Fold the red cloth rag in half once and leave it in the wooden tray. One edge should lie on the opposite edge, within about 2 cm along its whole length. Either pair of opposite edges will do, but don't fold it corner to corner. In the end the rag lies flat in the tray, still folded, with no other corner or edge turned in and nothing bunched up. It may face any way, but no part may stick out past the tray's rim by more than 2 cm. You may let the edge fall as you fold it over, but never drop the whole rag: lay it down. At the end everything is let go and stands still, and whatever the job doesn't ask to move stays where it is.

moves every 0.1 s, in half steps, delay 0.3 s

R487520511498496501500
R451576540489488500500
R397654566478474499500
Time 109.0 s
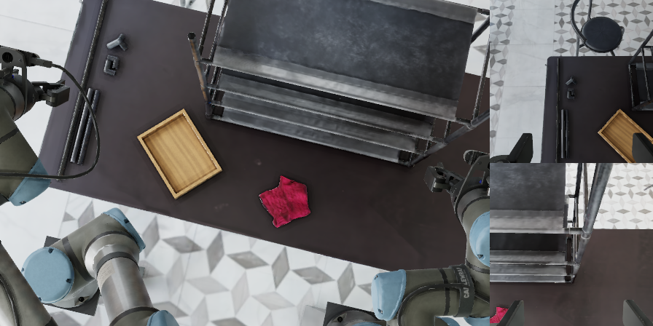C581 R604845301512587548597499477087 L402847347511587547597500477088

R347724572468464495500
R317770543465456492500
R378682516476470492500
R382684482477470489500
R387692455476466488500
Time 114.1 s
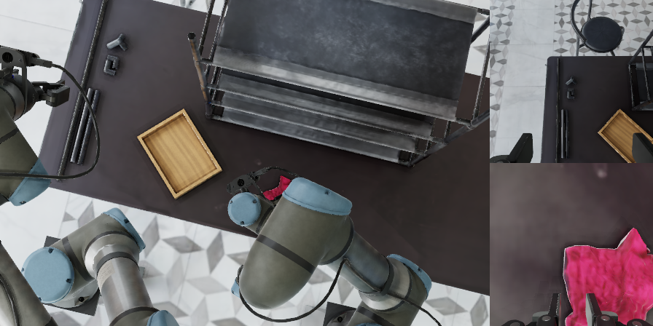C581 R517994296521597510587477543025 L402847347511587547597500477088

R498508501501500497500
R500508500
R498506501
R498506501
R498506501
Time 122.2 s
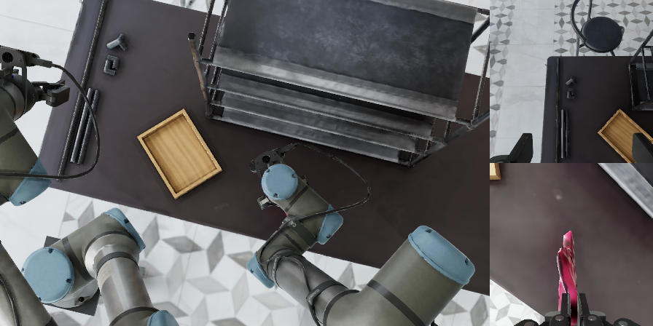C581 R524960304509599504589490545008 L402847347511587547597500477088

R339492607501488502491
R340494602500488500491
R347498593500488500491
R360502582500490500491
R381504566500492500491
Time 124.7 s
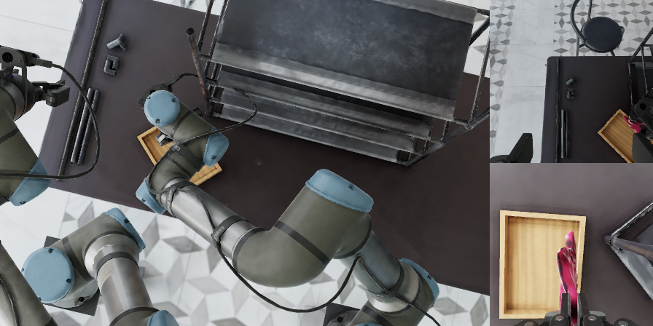C581 R463958343508600506581491558008 L402847347511587547597500477088

R500512500
R498524501498498501491
R497532499
R497532499
R496530500499500503491
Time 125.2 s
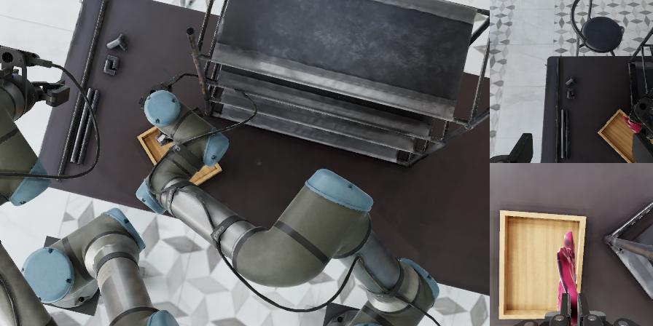C581 R463959343508600506581491558008 L402847347511587547597500477088

R495532498
R489528493496500506491
R484526491496500506491
R481524490495500508491
R479520489495500508491
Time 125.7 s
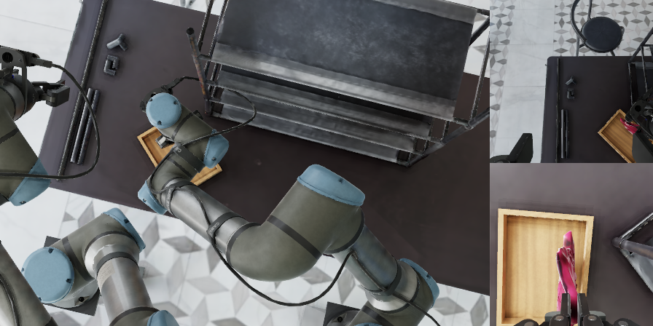C581 R462966342506600504581492558008 L402847347511587547597500477088

R475516486495500508491
R475514484494500507491
R475514484494500507491
R472512483495500508491
R474512482495500508491
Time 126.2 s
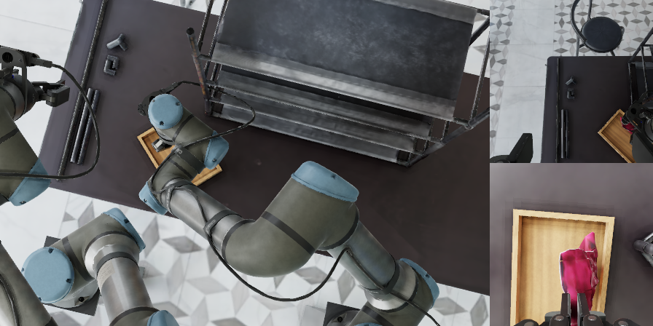C581 R458971339500600500581500559008 L402847347511587547597500477088

R475512479495500508491
R478514481494500507491
R477514479495500508491
R480516480495500508491
R480516480495500508491
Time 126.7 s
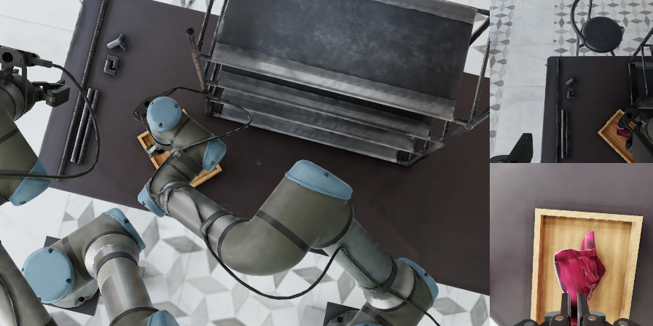C581 R452974335494600496581507558008 L402847347511587547597500477088

R480518480493500509491
R480520480493500509491
R482520479493500509491
R484520480493500509491
R483520478493500509491
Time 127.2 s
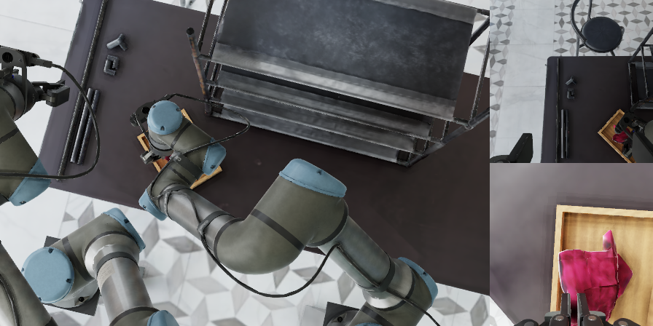C581 R447978331488599491580515558008 L402847347511587547597500477088

R483520478493500509491
R484520480493500509491
R482520481493500509491
R482520481495500508491
R482520481495500508491
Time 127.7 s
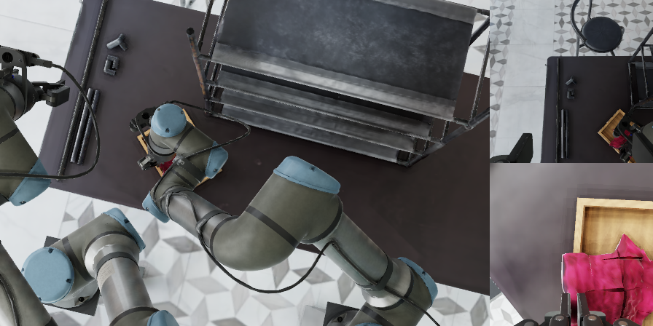C581 R444982326481597486579524557008 L402847347511587547597500477088

R491506486496500506491
R500492496
R513478506503500497491
R518474513506500493491
R520474514507500491491
